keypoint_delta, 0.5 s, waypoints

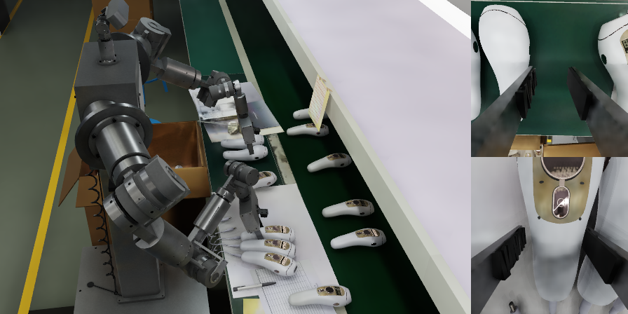R 89 1299 1424, 34 94 0, 1 0 -100, 58. L 63 1235 1866, 19 98 3, 15 0 -99, 33. Camera 1337, 0 56 83, 100 0 0

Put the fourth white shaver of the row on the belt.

R500508500500500459500500541 L458503374514489474516502465
